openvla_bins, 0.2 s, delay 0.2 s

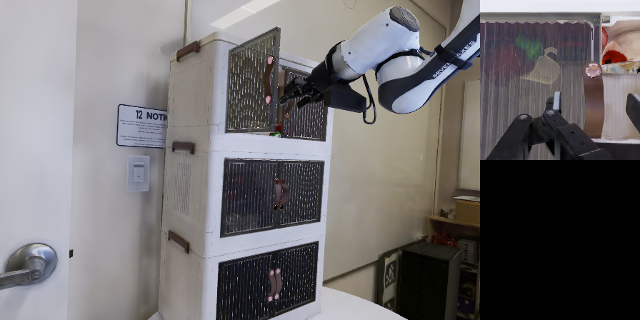R 145 -161 842, -52 34 79, -84 -2 -54, 66. Camera 540, 5 -100 -3

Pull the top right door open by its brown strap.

128 128 128 128 128 128 194
